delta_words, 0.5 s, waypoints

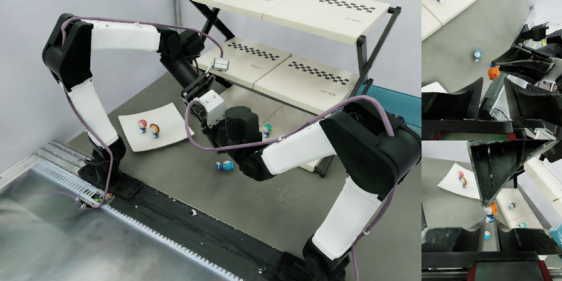R 12 548 679, -41 21 89, 81 -36 46, 21. L -16 524 713, 66 62 -42, 11 -63 -76, 51. Camera 700, 0 65 76, 100 0 0

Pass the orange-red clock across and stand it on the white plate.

R close 16 L right 16 down 12 near 8 tipnear 1 cw 3 tipright 3 open 1
